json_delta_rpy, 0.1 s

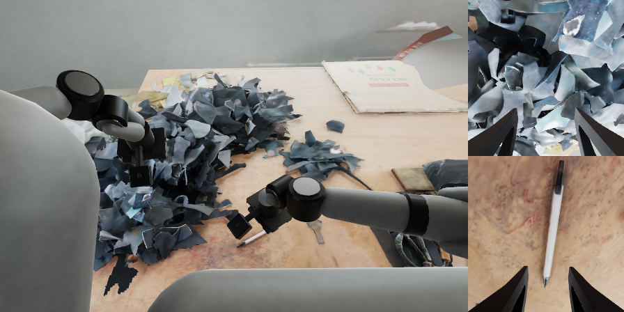R 363 -28 53, 0 0 -100, 83 56 0, 35. L 476 270 192, 26 7 -96, -17 98 3, 52. Base. Camera 64 58 628, 70 -1 -72, -1 -100 0

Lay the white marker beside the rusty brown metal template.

{"right": {"position": {"x": -0.2, "y": 2.2, "z": -0.8}, "rotation": {"roll": 0.0, "pitch": 0.1, "yaw": -1.1}, "grip": 0.40}, "left": {"grip": 0.59}}
